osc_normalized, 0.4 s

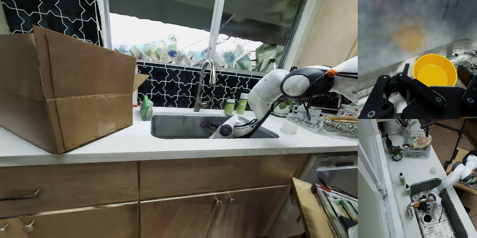R 456 607 52, 80 24 -55, 29 -96 0, 88. Camera -515 418 510, 81 49 -33, 54 -83 10

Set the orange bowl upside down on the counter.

[0.005, 0.001, -0.003, 0.000, -0.005, -0.004, -0.37]
